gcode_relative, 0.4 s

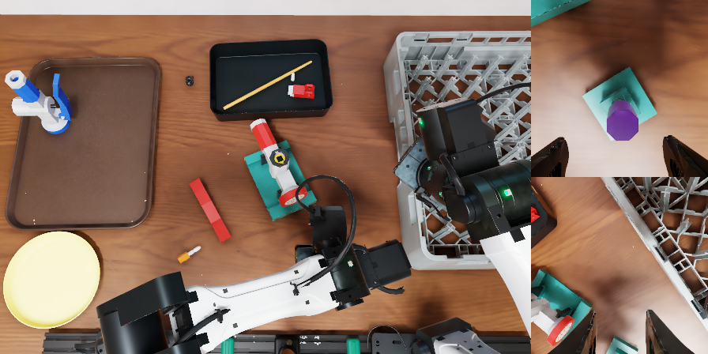R 275 -196 253, 47 -5 -88, -53 -82 -23, 28. L 161 -60 95, 34 0 -94, 3 -100 1, 55. Camera 29 38 898, 34 1 -94, 1 -100 0

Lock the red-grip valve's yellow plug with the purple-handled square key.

T2 G91 G1 X4.7 Y0.1 Z-13.7 A0.0 B0.0 C0.0 S56.2
